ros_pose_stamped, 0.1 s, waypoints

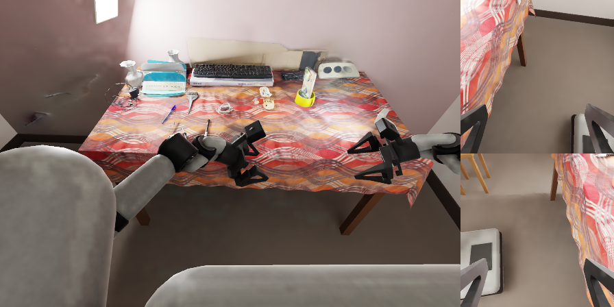R 476 -287 200, 13 81 -57, 99 -15 0, 89. L 471 -23 198, 13 -80 -58, -99 -16 0, 89. Base. Camera 66 58 667, 69 0 -72, 0 -100 0
right_pose: {position: {x: 0.4760, y: -0.2870, z: 0.2003}, orientation: {x: -0.672, y: -0.578, z: -0.352, w: 0.301}}
right_gripper: {position: 0.0893}
left_pose: {position: {x: 0.4708, y: -0.0234, z: 0.1976}, orientation: {x: 0.679, y: -0.574, z: 0.348, w: 0.298}}
left_gripper: {position: 0.0892}
base: {forward: 0.0000, left: 0.0000, turn_left: 0.000}

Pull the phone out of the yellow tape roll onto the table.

right_pose: {position: {x: 0.4761, y: -0.2865, z: 0.2013}, orientation: {x: -0.671, y: -0.578, z: -0.352, w: 0.304}}
right_gripper: {position: 0.0891}
left_pose: {position: {x: 0.4701, y: -0.0238, z: 0.1984}, orientation: {x: 0.678, y: -0.573, z: 0.348, w: 0.302}}
base: {forward: 0.0129, left: -0.0057, turn_left: 0.003}
